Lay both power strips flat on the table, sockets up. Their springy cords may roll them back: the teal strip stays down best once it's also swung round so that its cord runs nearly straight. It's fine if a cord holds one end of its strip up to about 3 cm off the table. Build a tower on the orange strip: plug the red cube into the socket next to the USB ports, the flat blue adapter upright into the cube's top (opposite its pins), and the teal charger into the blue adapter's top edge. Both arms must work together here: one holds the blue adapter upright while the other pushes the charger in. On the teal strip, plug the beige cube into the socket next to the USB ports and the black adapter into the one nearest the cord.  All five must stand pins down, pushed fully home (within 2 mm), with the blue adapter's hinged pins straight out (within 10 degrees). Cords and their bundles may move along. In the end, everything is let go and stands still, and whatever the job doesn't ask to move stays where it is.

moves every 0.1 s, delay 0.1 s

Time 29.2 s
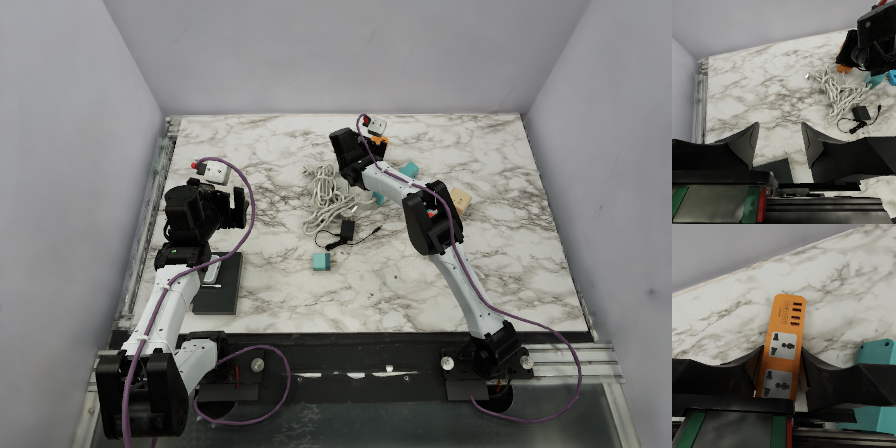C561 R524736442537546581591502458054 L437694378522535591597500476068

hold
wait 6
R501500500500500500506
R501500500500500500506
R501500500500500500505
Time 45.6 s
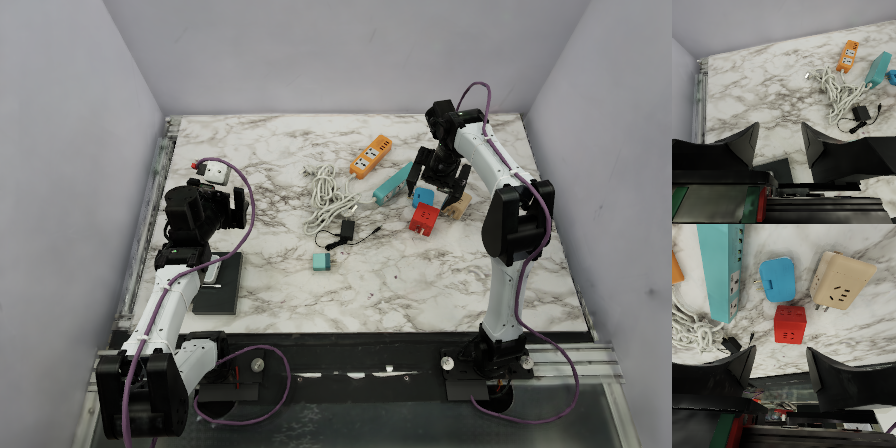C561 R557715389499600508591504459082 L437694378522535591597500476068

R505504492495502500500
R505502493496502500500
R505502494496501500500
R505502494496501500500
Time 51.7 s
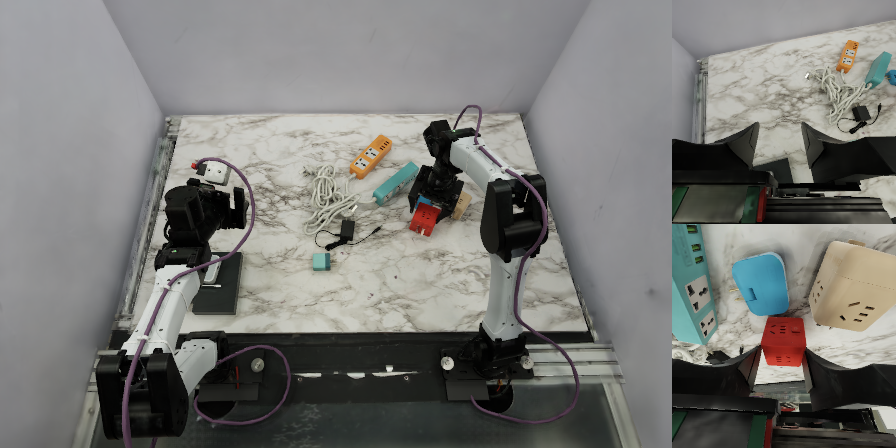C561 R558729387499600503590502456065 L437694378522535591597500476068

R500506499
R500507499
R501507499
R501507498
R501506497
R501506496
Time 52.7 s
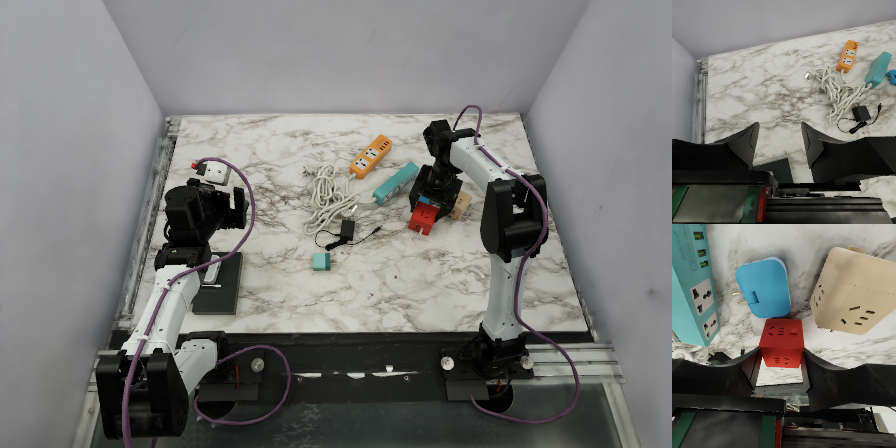C561 R558729387499600504590503456060 L437694378522535591597500476068

R501502496498499499460
R501503496
R501503496
R501503496
R501502496
R501503496
R501503496
R501502497
R500502497
R500502497
R500502497
R501502497
R501502498
R501502498
R500502498
R500502498
R501502498
R501494498
R501487498
R498469500502500499490
R494451506506501498490
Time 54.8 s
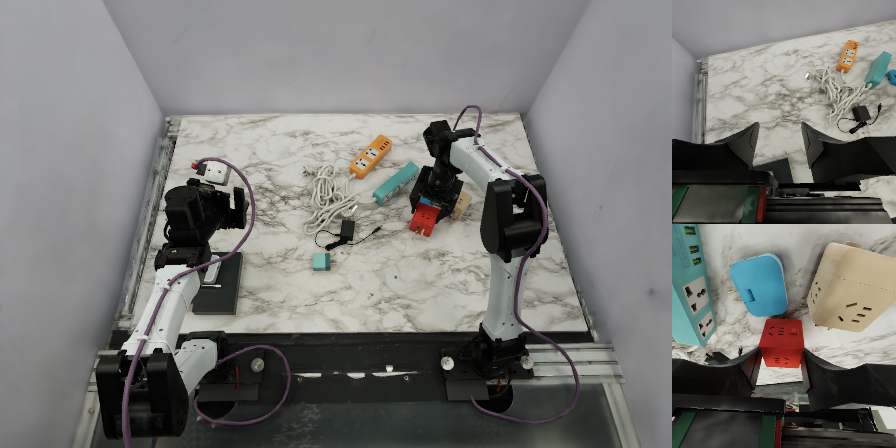C561 R559728385501600501590499457060 L437694378522535591597500476068

R486436520515502495490
R480427528522503492490
R476427530526504490490
R477428530528506489490
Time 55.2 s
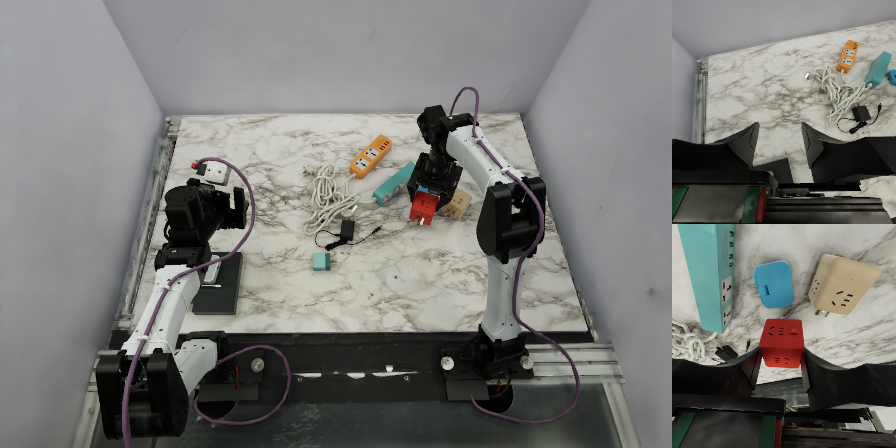C561 R554715391509599513591497459060 L437694378522535591597500476068

R481433532529507489490
R484439534530509489490
R485448536530509489490
R484456537530509488490
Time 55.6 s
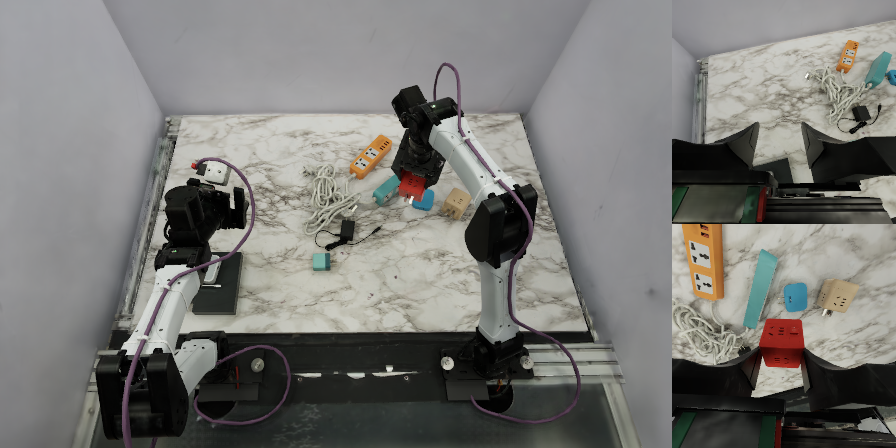C561 R546700398520592535590496458060 L437694378522535591597500476068

R484465539530509488490
R482470541530509487490
R481470544532509488490
R480467548535509490490
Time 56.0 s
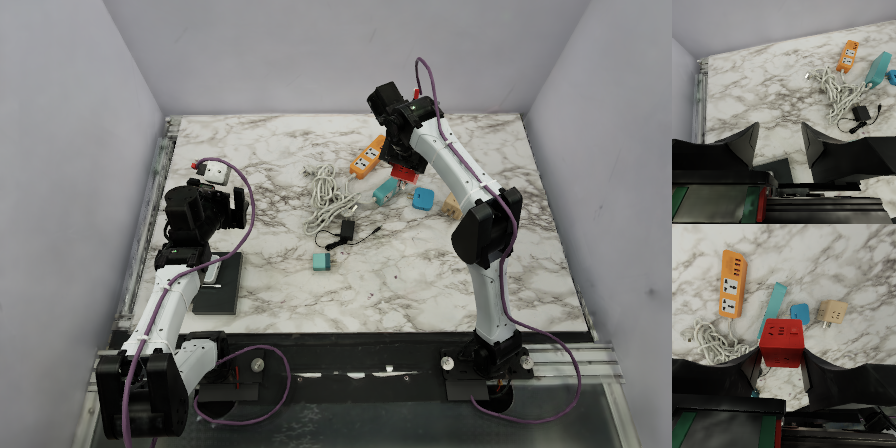C561 R540696405535579550589490455060 L437694378522535591597500476068

R481466549537508490490
R481465549538508491490
R480465549539508491490
R479468548538507491490
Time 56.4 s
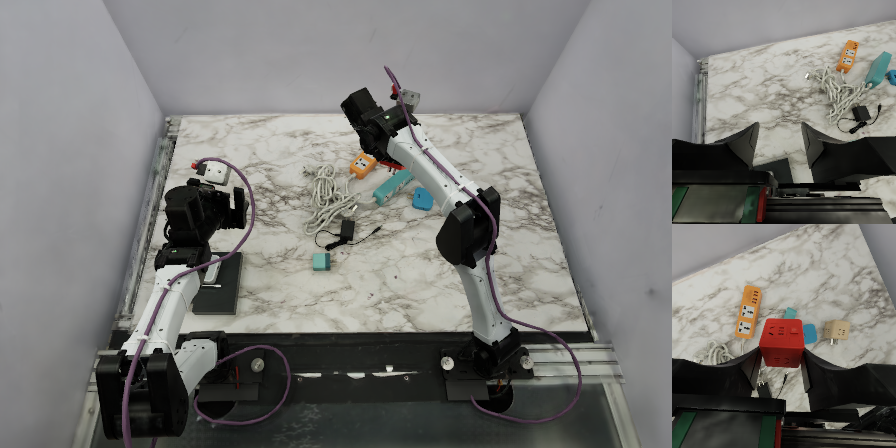C561 R534694414545560566586490451060 L437694378522535591597500476068

R481472544535507492490
R484476539532506492490
R487479534529506494490
R489480529527506495490
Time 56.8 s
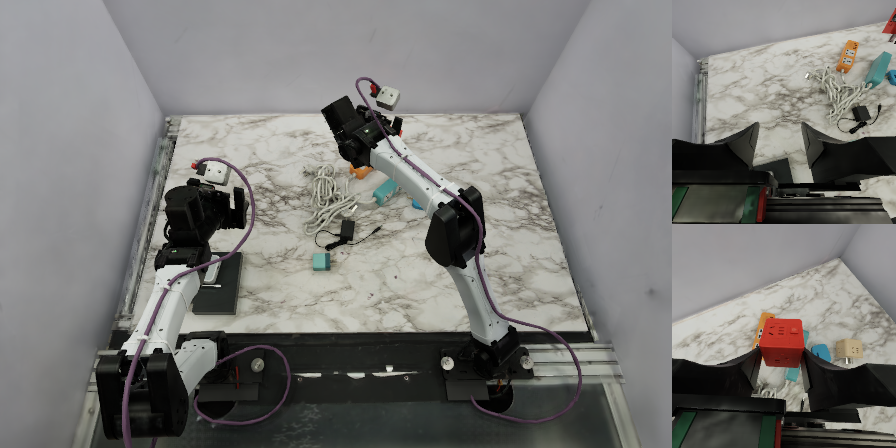C561 R528694423551539577585491448060 L437694378522535591597500476068

R489479527525506497490
R490480524524506498490
R490482521522505499490
R491485518520504500490
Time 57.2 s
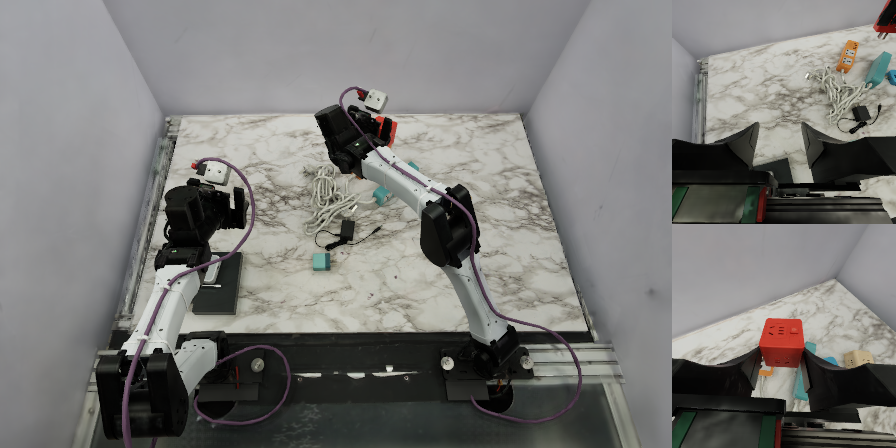C561 R526695429555524580584491446060 L437694378522535591597500476068

R491484516519504501490
R491484516519504502490
R492484514518504502490
R492485513517503502490
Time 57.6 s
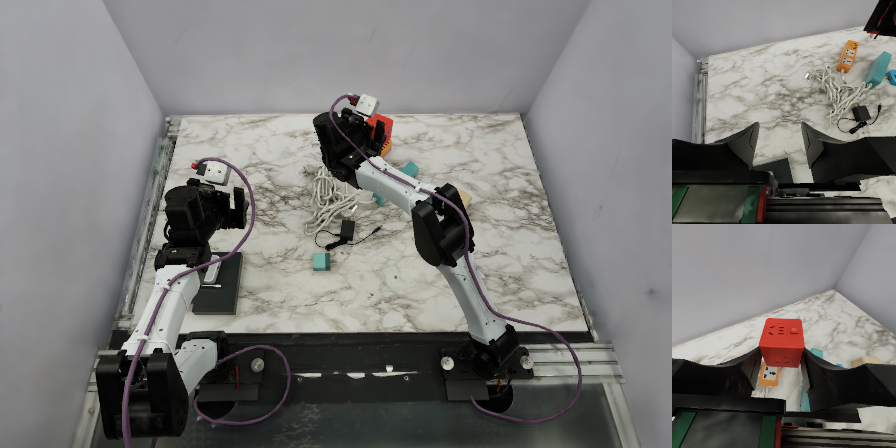C561 R524697433556514581583492444060 L437694378522535591597500476068

R492486511516503503490
R493486510516502503490
R493487510516502503490
R493487509515502503490
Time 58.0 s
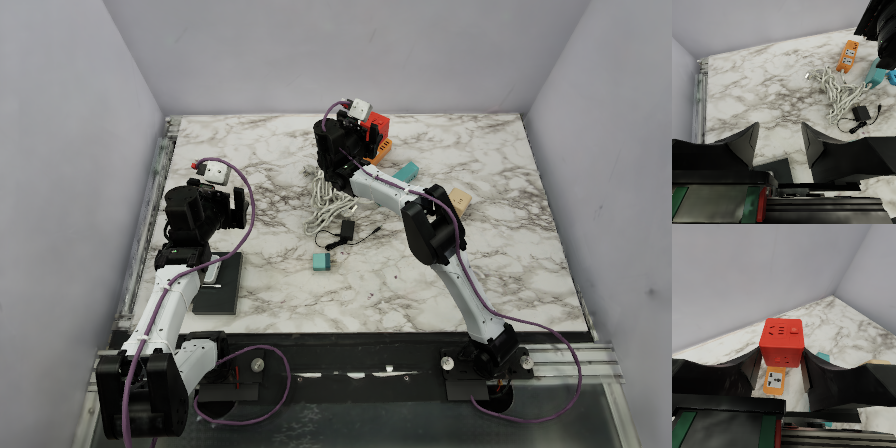C561 R522700436558505581581492442060 L437694378522535591597500476068

R494489509515501504490
R494489510515501504490
R495484510515500506490
R496480509515500507490
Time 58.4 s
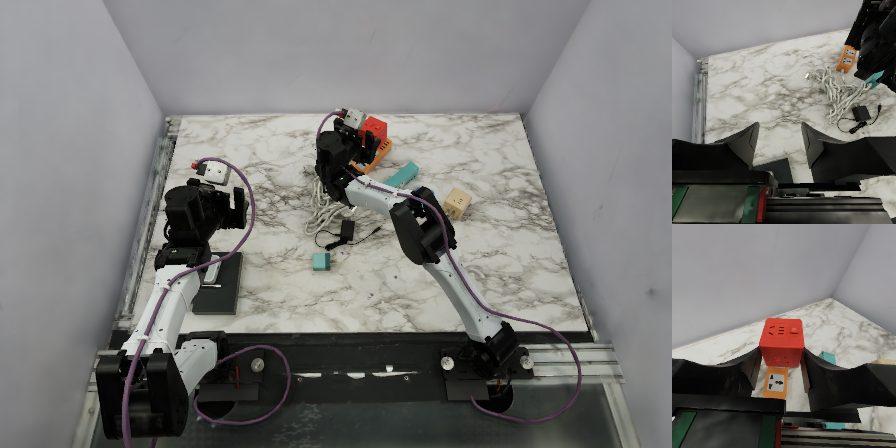C561 R521707437560500580580489441060 L437694378522535591597500476068

R498478507514500508490
R497476507514499509490
R497477507513499509490
R497479507512498508490
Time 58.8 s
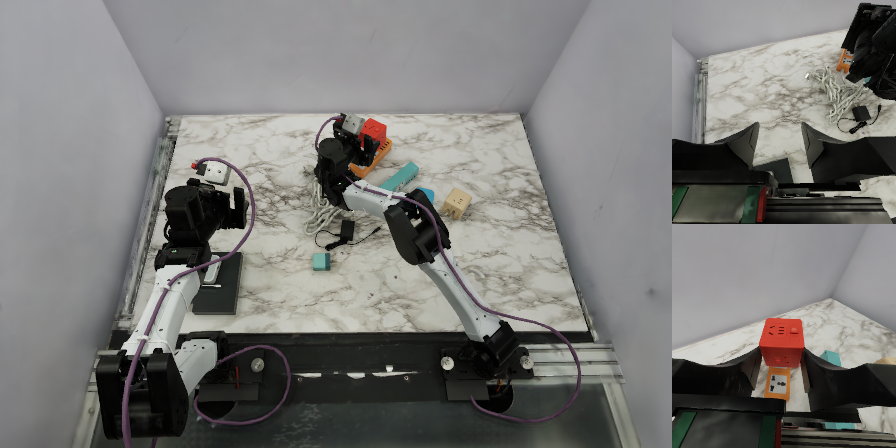C561 R522709437561498579579491439060 L437694378522535591597500476068

R497481507511498508490
R497483507511498507490
R496481507510498507490
R496480506510498507490
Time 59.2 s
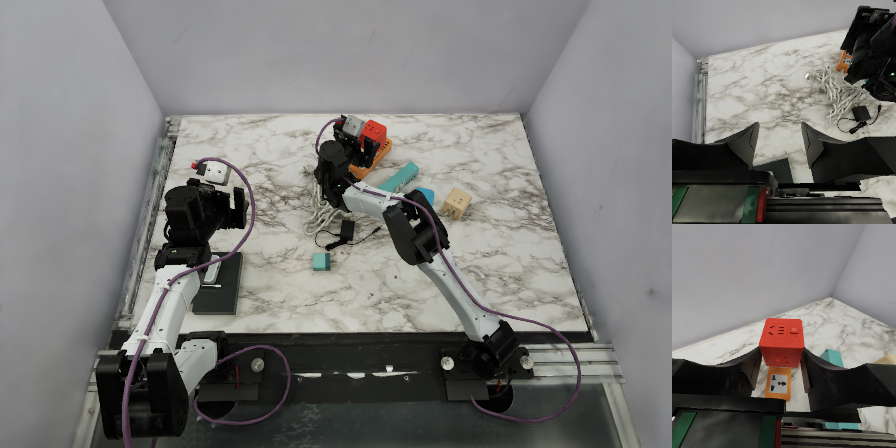C561 R522711437561497579579492439060 L437694378522535591597500476068

R497477506510498507490
R496474506510498508490
R496474507510498508490
R496474507510498508490
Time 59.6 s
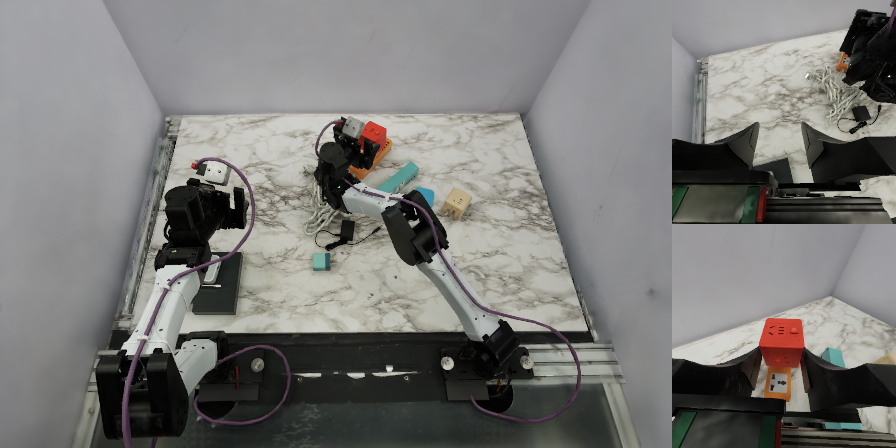C561 R522711437561497579579492439060 L437694378522535591597500476068

R497475506510498507490
R498481505508498506490
R498488504506498504490
R499491503503498502490
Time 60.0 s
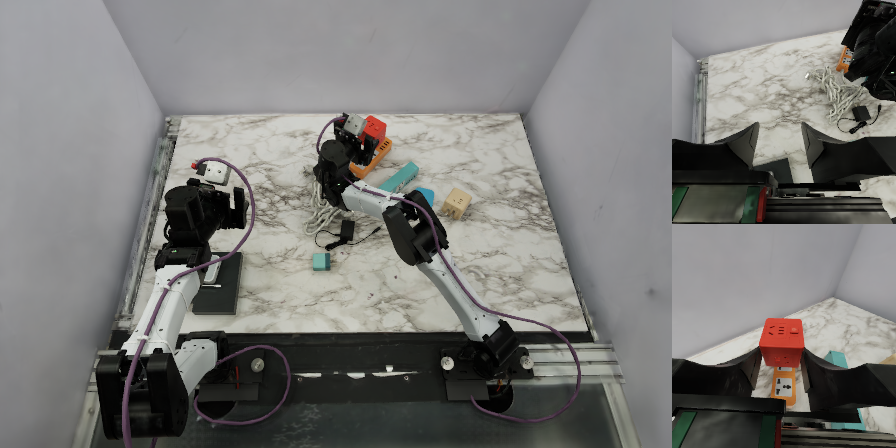C561 R521707438561495579579500439060 L437694378522535591597500476068

R499493503
R500495502
R500496501
R501497501
